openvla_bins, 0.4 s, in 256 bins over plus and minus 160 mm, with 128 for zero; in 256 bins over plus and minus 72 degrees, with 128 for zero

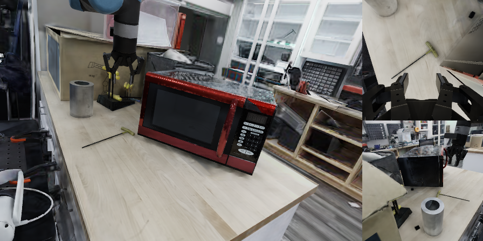R -211 -149 760, -21 81 54, 93 0 36, 47. Camera 439, 19 -91 -37

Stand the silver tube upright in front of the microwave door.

54 108 175 125 109 117 140
